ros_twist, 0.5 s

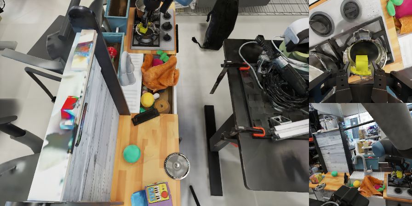R 690 -316 211, 21 -8 -97, 35 94 0, 40. Camera 600 450 886, 3 -44 -90, -100 -7 0

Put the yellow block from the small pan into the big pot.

twist: {linear: {x: 0.010, y: 0.008, z: -0.037}, angular: {x: 0.00, y: 0.00, z: -0.01}}
gripper: {position: 0.040}
